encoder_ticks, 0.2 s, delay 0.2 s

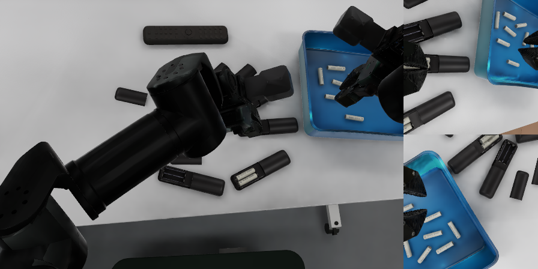R joints -57 -35 61 -99 19 89 74, 504 -213 102, 14 7 -99, 82 -57 8, 20. L joints -51 28 -66 -93 15 46 -47, 453 -39 41, 3 -58 -82, -100 -6 0, 0. Camera 161 220 872, 31 -16 -94, -6 -99 14
1403,1645,2746,918,2261,3060,2892,20,1465,2367,1293,987,2219,2576,1516,0

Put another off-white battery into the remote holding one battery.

1540,1659,2470,1066,2272,3038,2775,21,1475,2366,1286,1012,2211,2549,1524,0
